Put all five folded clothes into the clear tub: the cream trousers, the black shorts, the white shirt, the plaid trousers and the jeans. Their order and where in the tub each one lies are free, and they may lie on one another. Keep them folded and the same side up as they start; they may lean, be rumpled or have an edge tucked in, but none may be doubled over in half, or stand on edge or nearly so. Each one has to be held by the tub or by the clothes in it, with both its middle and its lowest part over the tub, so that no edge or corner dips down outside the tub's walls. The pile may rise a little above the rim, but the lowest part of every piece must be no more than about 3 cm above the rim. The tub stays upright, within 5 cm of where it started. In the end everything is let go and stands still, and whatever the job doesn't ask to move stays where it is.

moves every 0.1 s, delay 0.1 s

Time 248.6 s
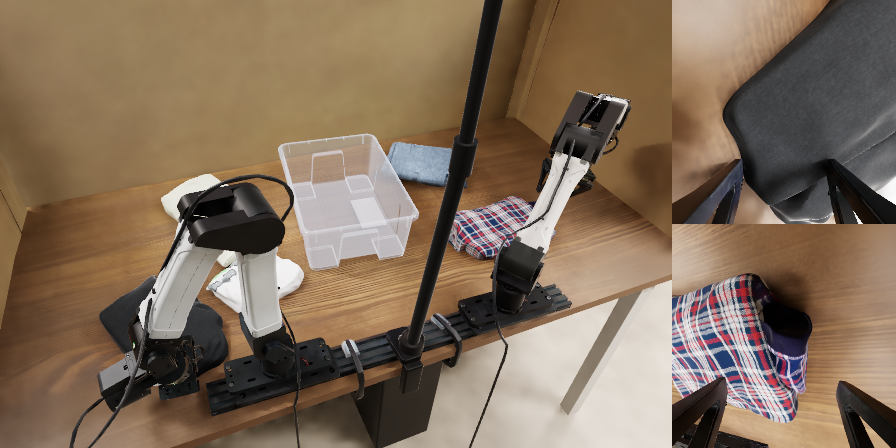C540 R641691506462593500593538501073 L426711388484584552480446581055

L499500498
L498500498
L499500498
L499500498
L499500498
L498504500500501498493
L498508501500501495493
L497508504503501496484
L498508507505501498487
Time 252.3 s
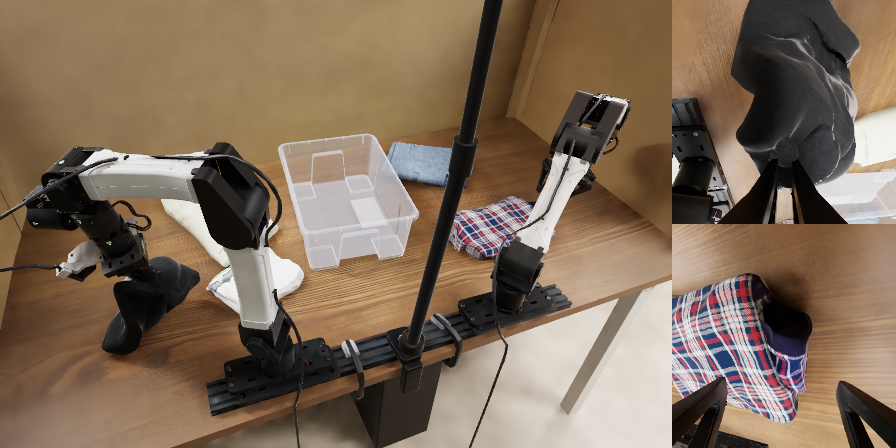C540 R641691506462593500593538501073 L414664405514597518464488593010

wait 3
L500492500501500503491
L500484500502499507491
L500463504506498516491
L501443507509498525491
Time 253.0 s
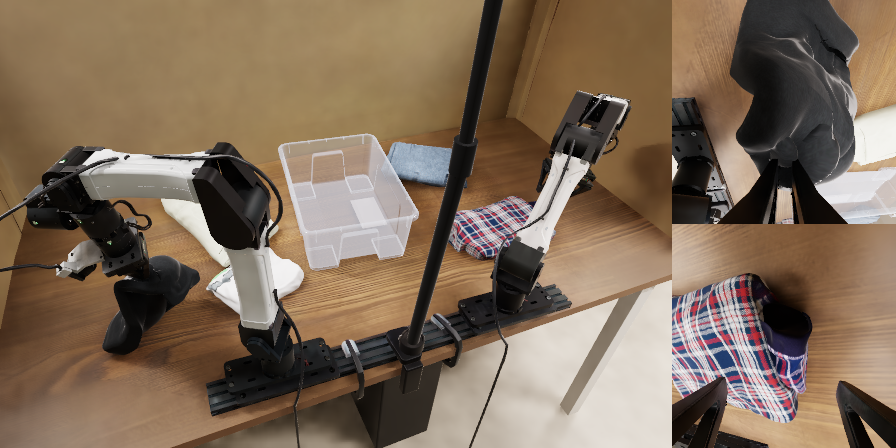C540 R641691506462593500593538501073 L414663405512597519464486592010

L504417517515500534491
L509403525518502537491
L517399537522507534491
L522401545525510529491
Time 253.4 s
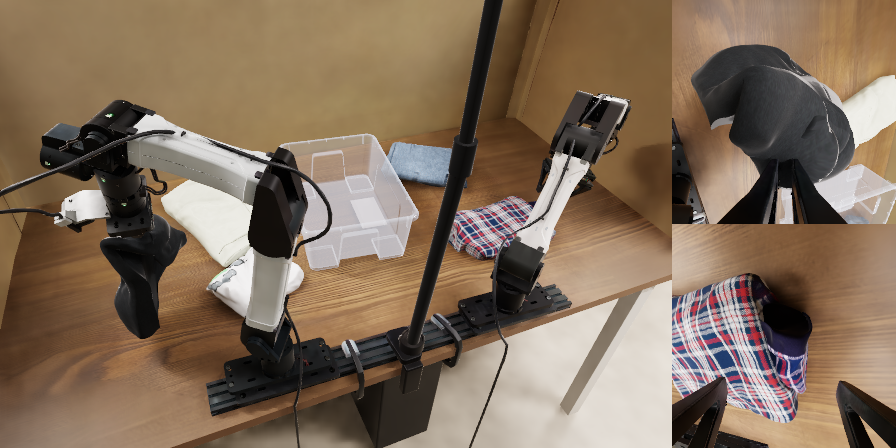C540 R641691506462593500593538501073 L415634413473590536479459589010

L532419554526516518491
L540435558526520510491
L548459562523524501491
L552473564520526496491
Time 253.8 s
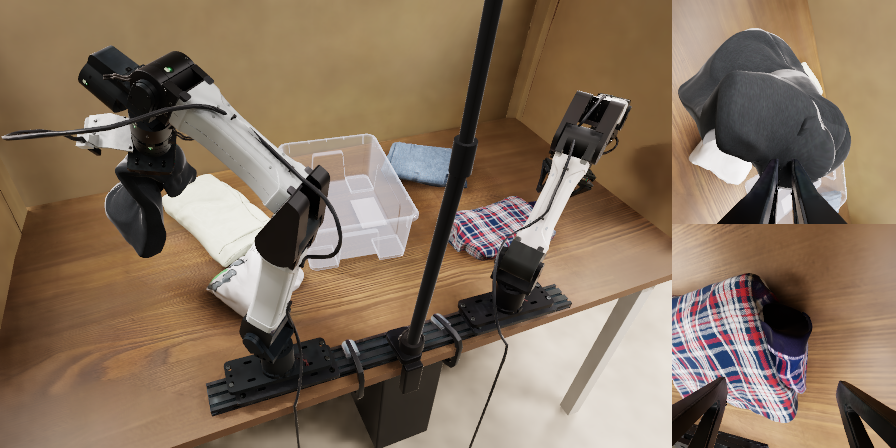C540 R641691506462593500593538501073 L425613433471573563507436577010

L558484568517527492491
L561493572514526489491
L561501573509522486491
L559505573506517485491
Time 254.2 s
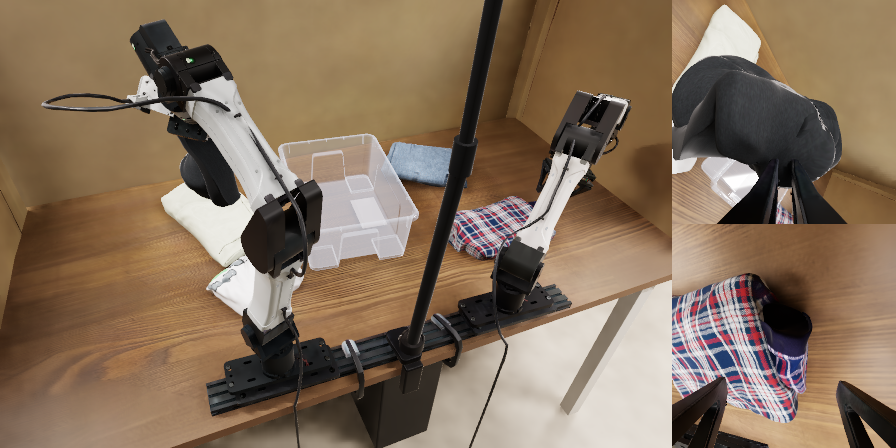C540 R641691506462593500593538501073 L447608459500560580527423558010

L554508575503512485491
L552510575501507485491
L547510572500503486491
L544506570501499487491
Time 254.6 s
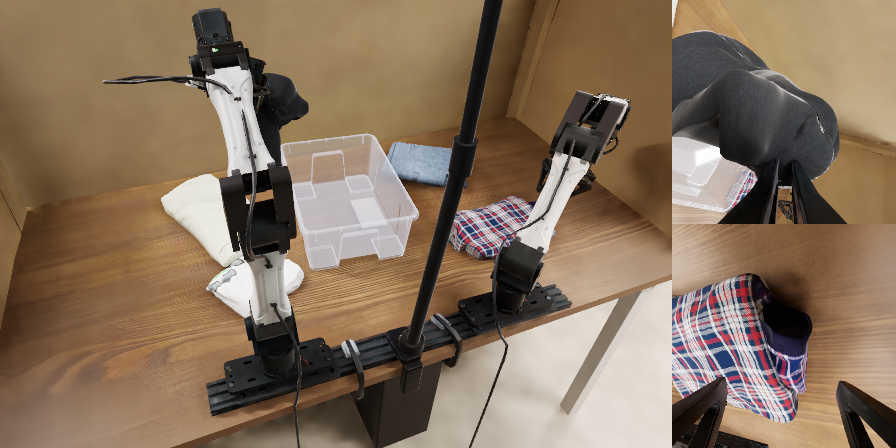C540 R641691506462593500593538501073 L468611486524555580526417550010

L543499570503497487491
L545491572505495487491
L542490569505493486491
L538491565504492485491
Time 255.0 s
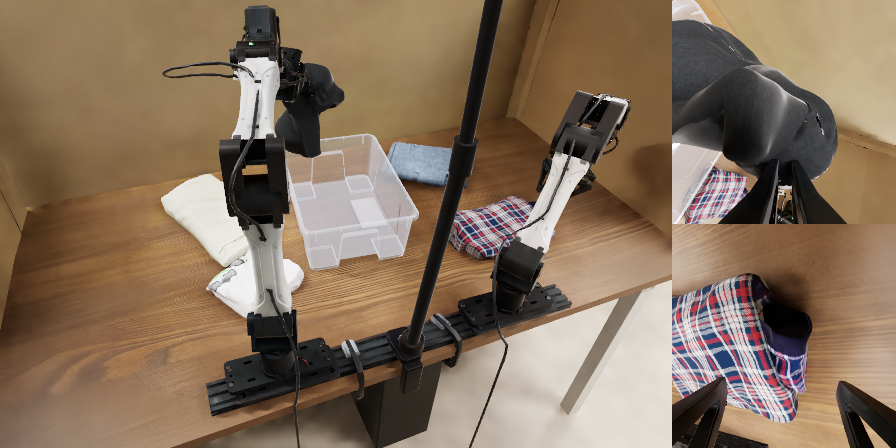C540 R641691506462593500593538501073 L485614508533551579517414548010

L529491556502491486491
L523489549503491487491
L518498541501491490491
L515508536498491492491
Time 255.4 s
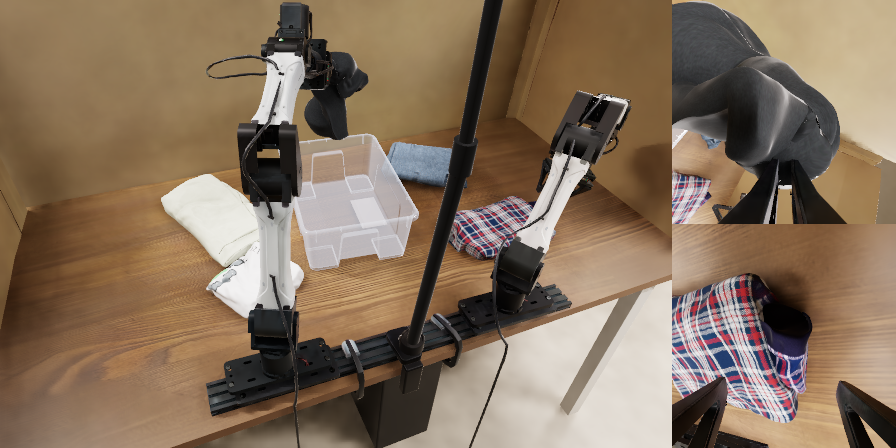C540 R641691506462593500593538501073 L499616526537547580504413549010

L511531529492492496491
L507551524486493499491
L501567517483494503491
L498571514482495505491
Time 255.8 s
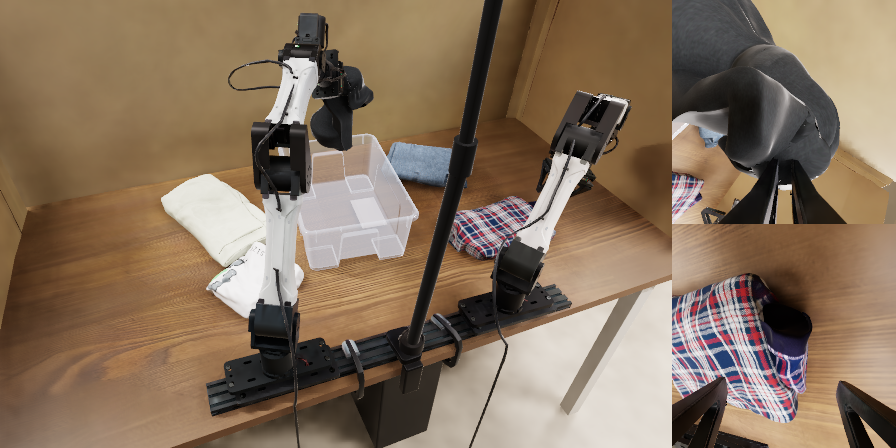C540 R641691506462593500593538501073 L505634534536559573498423563010

L496565509484496507491
L495564509484497507491
L493550509489497507491
L493533510494498506491
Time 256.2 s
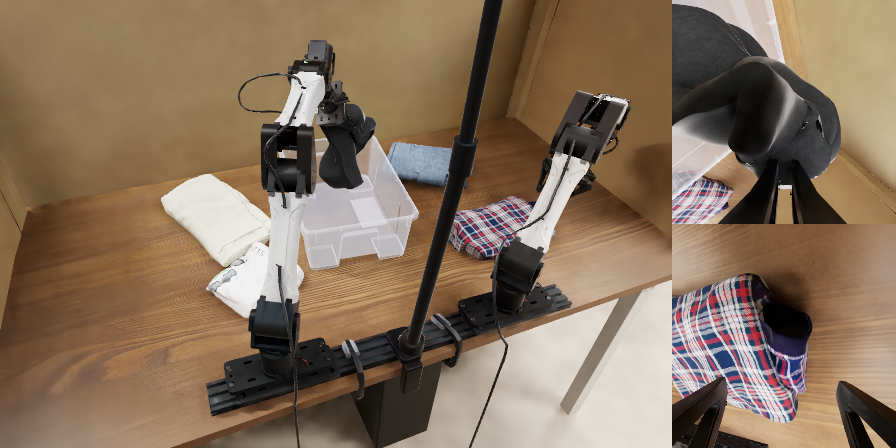C540 R641691506462593500593538501073 L506657534533575557500439579010

L493509508500498505492
L494497506502498504491
L494498505502498504492
L494499506502499503492
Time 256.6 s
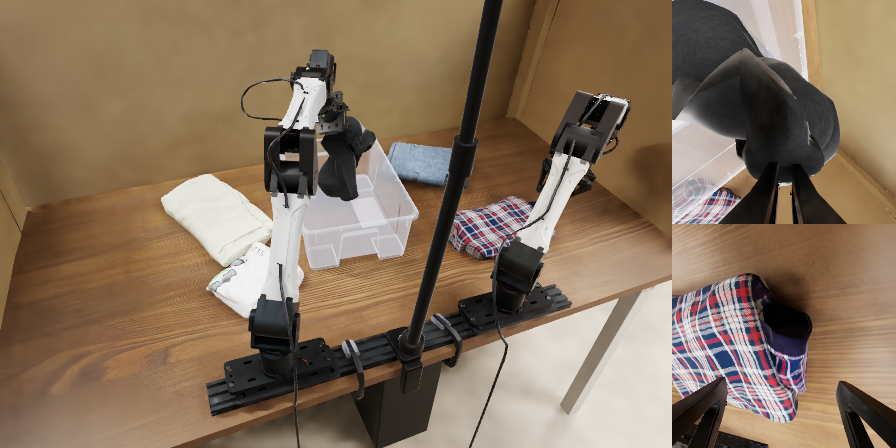C540 R641691506462593500593538501073 L506660534532577556501441581010

L494500506502499503492
L494500506502499503491
L494500505502498503492
L495500503502499502492
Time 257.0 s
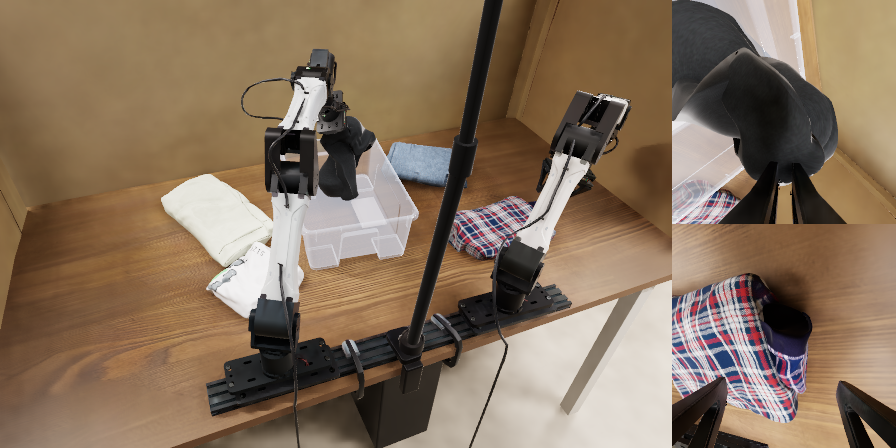C540 R641691506462593500593538501073 L505660535530577557501440580010

L497500502
L498501501
L499502499
L500502499
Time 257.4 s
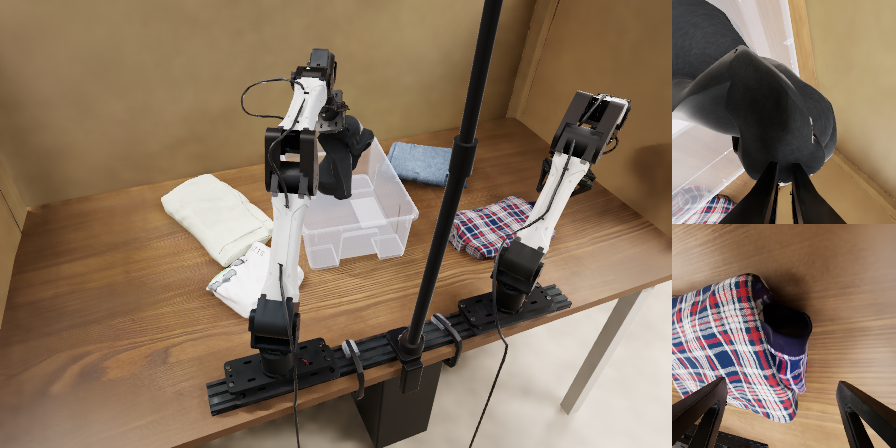C540 R641691506462593500593538501073 L505660536529576558502439579009

L501501498
L501500498
L500499498
L500498498
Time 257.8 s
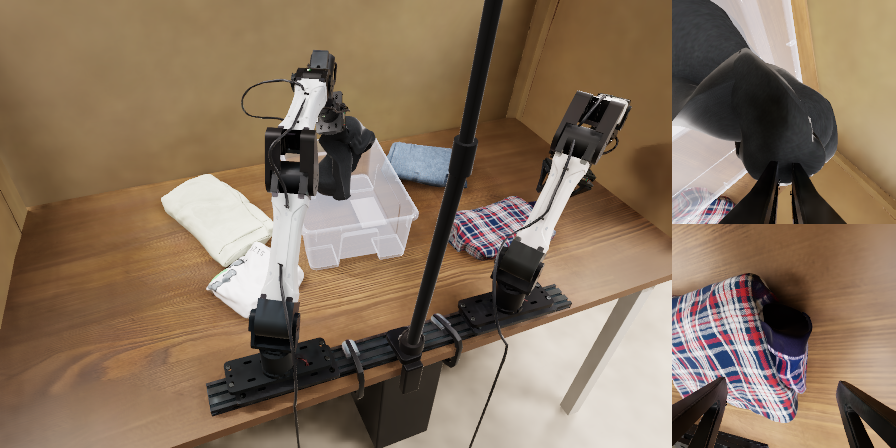C540 R641691506462593500593538501073 L505661536529577557502440580009

L500496499
L500494499
L500494499
L501494499
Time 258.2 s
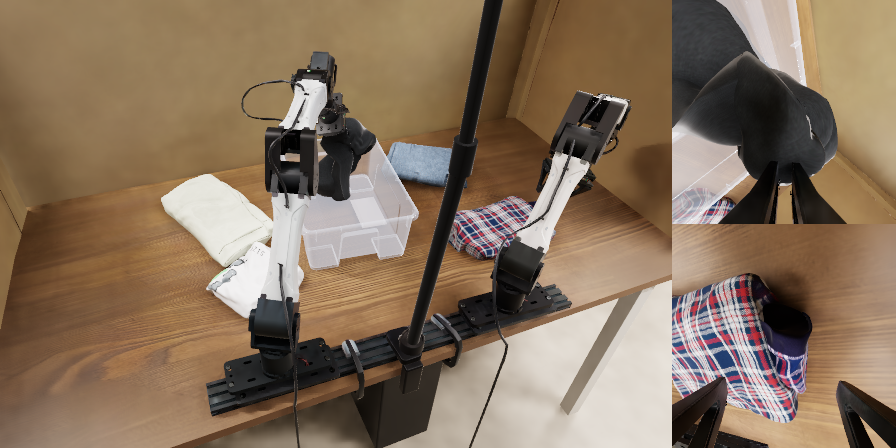C540 R641691506462593500593538501073 L505662536529577557502440580009

L500494499
L500494499
L500494499
L500495499
L500495499
L500497500
hold
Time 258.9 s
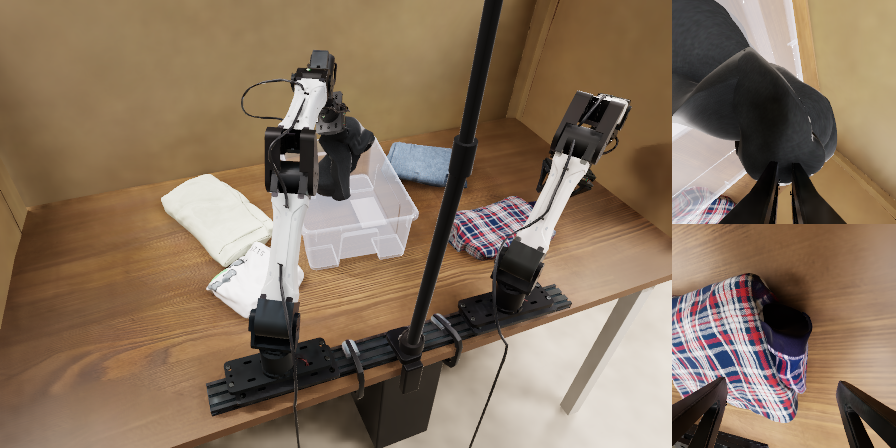C540 R641691506462593500593538501073 L505660536529576558502439579009

hold
hold
R495513498500500499495 L503502488495499503492
R491525496500499498495 L505505476490499505492
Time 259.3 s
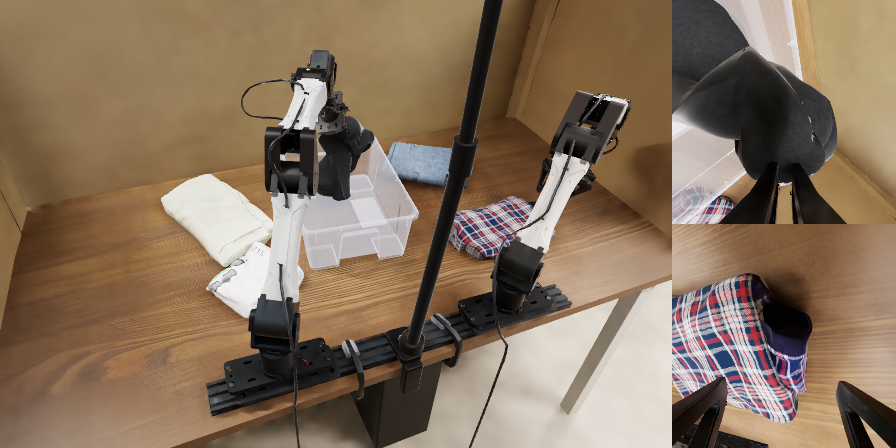C540 R641692506463593501593537501071 L504661534529578556502441581009

R485535491498499497492 L507506463486498508492
R484533490499499496494 L511504458485499510492
R486523493500499496500 L512506456486499510492
R491514496500499497500 L510510458488498509492
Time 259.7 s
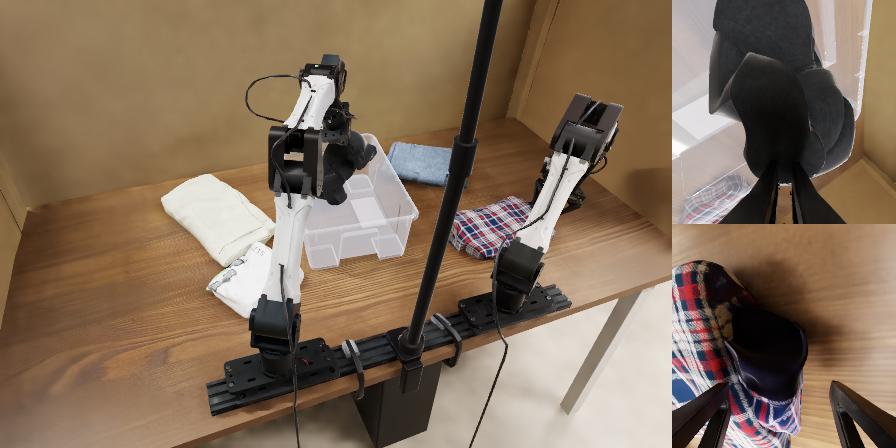C540 R638705504464593501593536501063 L508665518522590538509459591009

R493516497 L507520457489498506492
R493522497 L505529455488497504492
R492519497497499499500 L506537459490497502492
R492516496497498499500 L507541461490498501492
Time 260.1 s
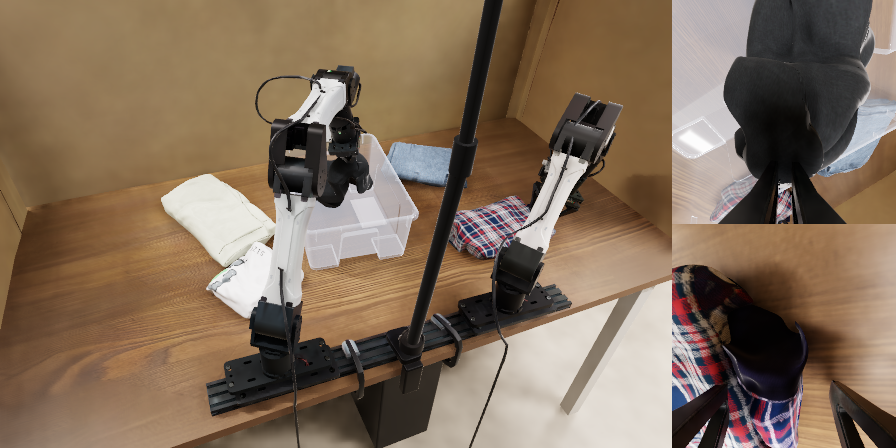C540 R638707504465594503594535501063 L511671503518594529511469595009

R489517496497498506486 L507546463490498500492
R486518496496498513486 L507548465491498500492
R485519496496498519480 L507548470491498499492
R486520496497498522487 L506547473491499499492
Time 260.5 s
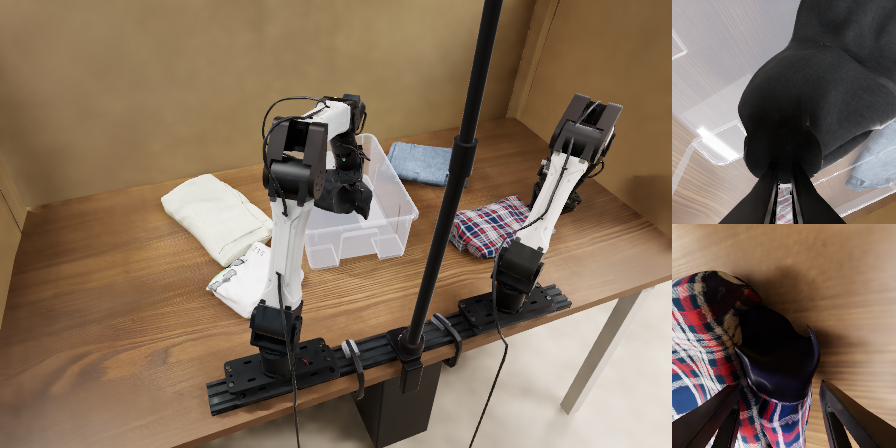C540 R635707504457590501590543501044 L513684492517596522510476597009

R485520496498498523481 L505547478492499499492
R482520496498497525486 L504549479491499499492
R483519496498497518467 L504546480491499499492
R488516498500497510474 L503545481491499500492
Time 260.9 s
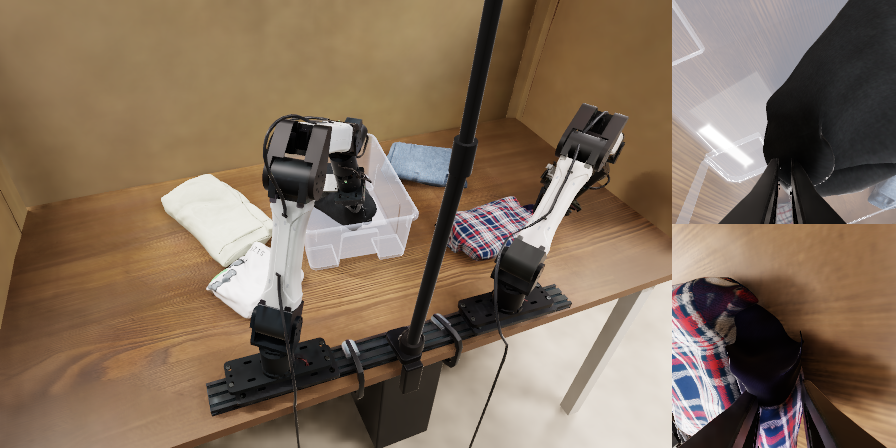C540 R633708504438578501578562499009 L515694488520596520510478597009

R492514497499497505491 L500538482490498501492
R493514496498497504492 L497533483490498502492
R491503496499497499492 L497529486491498502492
R489492495499496495492 L498527488492499502492
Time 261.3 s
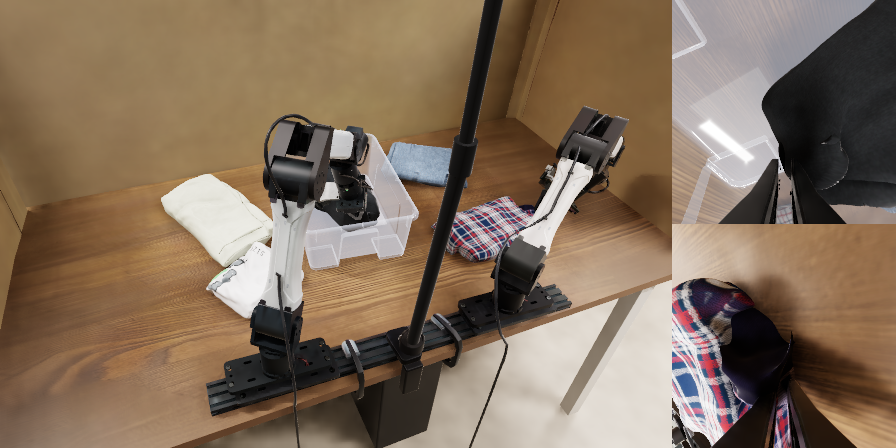C540 R633709504437578502578563500009 L515697487520596518509480598009

R483471492500496488492 L498525489492499502492
R481450493502496481492 L498525489493499502492
R480431495504498475492 L498524491493499502492
R481424497506500472492 L499520492494500502492
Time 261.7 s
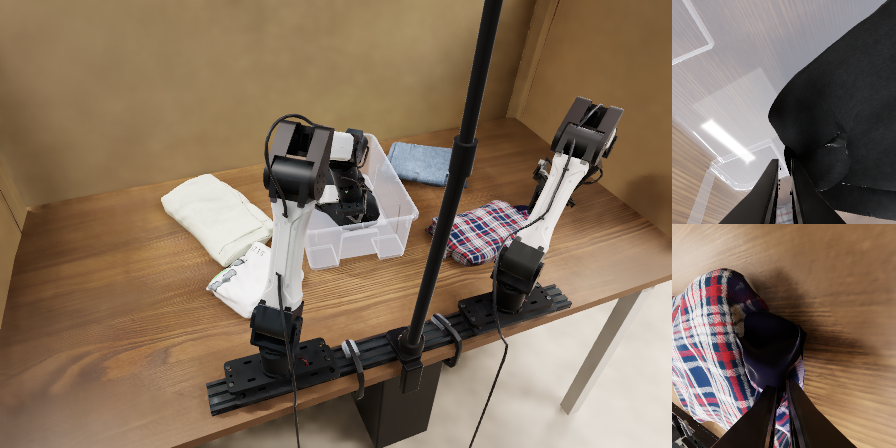C540 R628700502446584500584554504009 L515699486520597516509482598009

R479427495506501472492 L499515494496500502492
R478432492505503473492 L500505497
R477437489505504474492 L501498501
R476439488505504475492 L501496502
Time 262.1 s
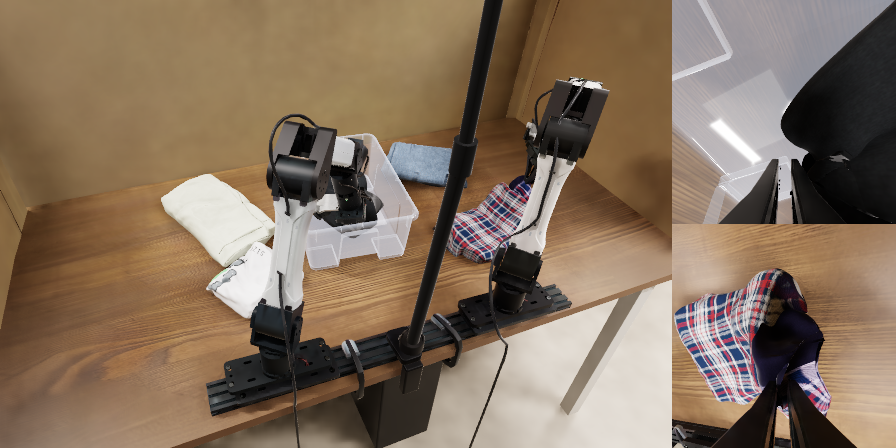C540 R620675502473596508596526511009 L514705483518598511508487599009

R481450488505505480492 L501496502
R488459491505505483492 L501496502
R497473496504505489492 L501496502
R501482499503504493492 L501496502
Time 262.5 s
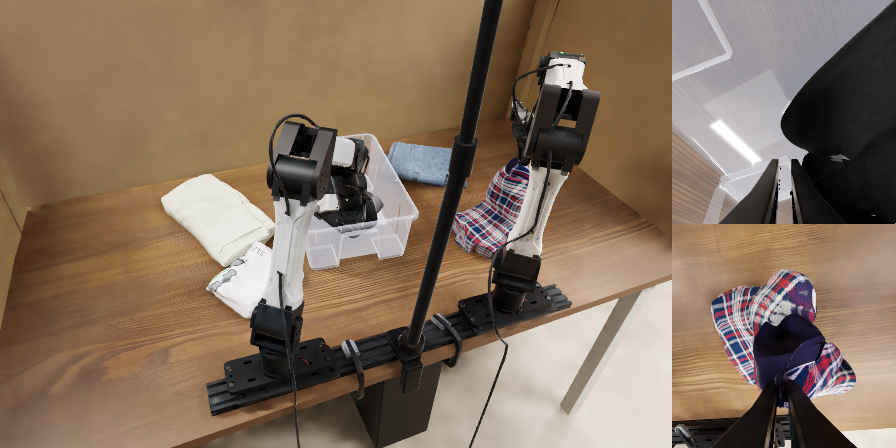C540 R613661498492599512599507510009 L514705483518598511508487599009

R502488500503503495492 L501496502
R501489500503501496492 L501496502
R500489501504501497492 L501497502
R499489501504500497492 L501496502
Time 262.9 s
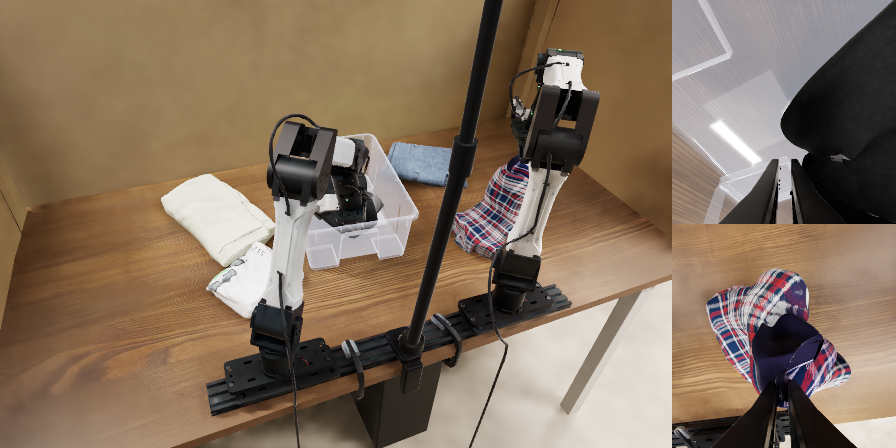C540 R613660498494599511600505508009 L515705483518598511509487599009

R499489501504500498492 L501497502
R499492501503500498492 L501497502
R500496501 L501497502
L500497502
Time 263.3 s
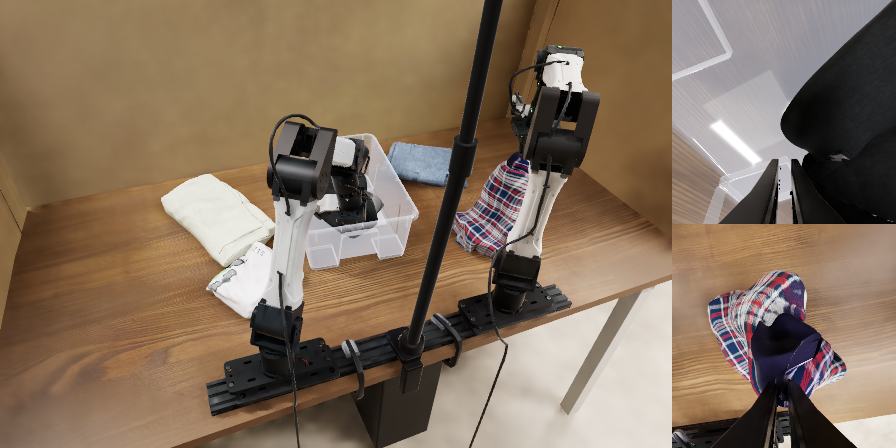C540 R613657498496599514600503508009 L515705483518598511509487599009

L500497502
L500497502
L500497502
L501497502
L501497502
L500497502
L500498501
hold
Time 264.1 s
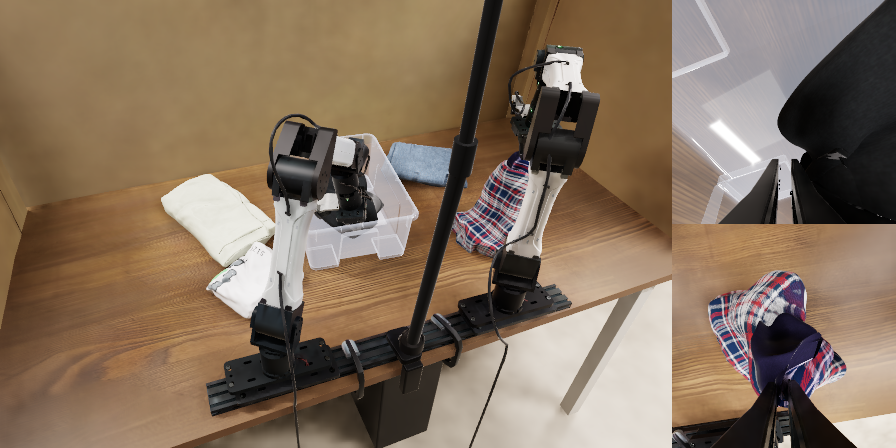C540 R613657498497599514600502508009 L515704483518598512509487599009

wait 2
R500492500502499498492 L500499500500500499522
R500484500503498496492 L500499500500500499522
R501460500508496489492 L500497500500500500516
R502440499513495483492 L499496500
